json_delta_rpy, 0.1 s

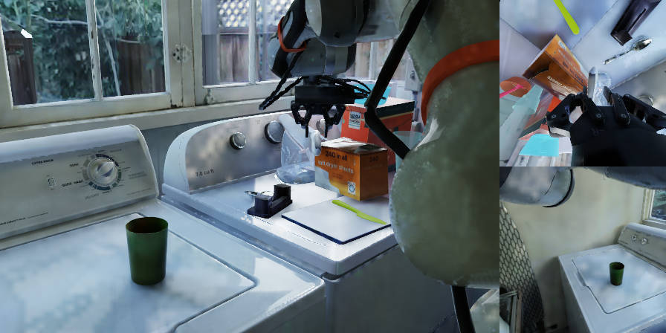R 632 -571 168, 24 -31 -92, 78 62 -1, 42. Camera -45 367 403, 67 -69 -28, -71 -70 0

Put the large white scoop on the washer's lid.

{"arm": {"position": {"x": 0.0, "y": -0.1, "z": -7.8}, "rotation": {"roll": -0.1, "pitch": -0.1, "yaw": 0.1}}}
